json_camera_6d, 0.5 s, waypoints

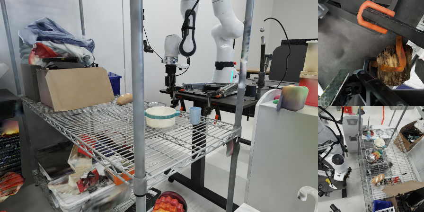R 75 -103 1351, 0 97 25, -37 24 -90, 64. Camera 293, 0 -97 -25
{"arm": {"position": [0.075, -0.103, 1.351], "rotation": [0.929, 0.090, -0.359, -0.370, 0.236, -0.898], "gripper": 0.064}}

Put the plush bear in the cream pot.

{"arm": {"position": [0.077, -0.106, 1.350], "rotation": [0.927, 0.093, -0.363, -0.375, 0.233, -0.897], "gripper": 0.000}}
